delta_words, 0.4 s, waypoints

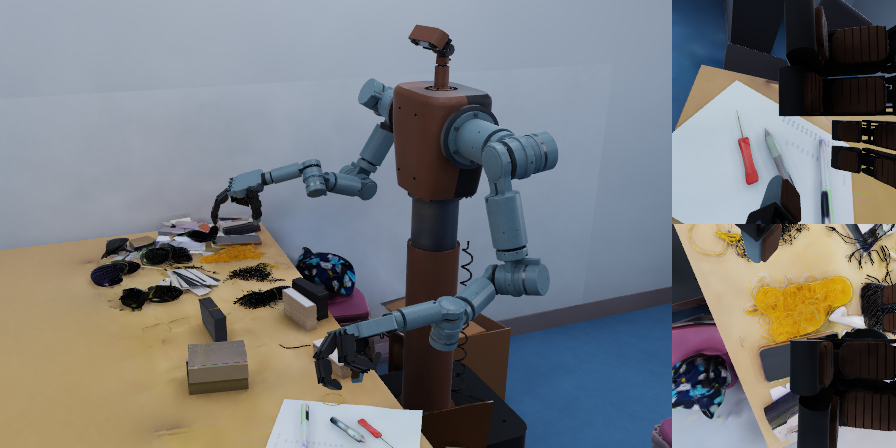R -299 759 2132, 20 98 6, 89 -15 -42, 117, tips -76 -51 121, -111 -183 109, -87 -196 105, -14 -81 60, 5 -92 53. L 23 787 1227, 13 90 -42, -69 -22 -69, 47, tips -74 75 107, -79 132 114, -56 144 113, -12 83 61, 8 91 52. Camera 893, 0 34 94, 100 0 0

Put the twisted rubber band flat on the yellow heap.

done
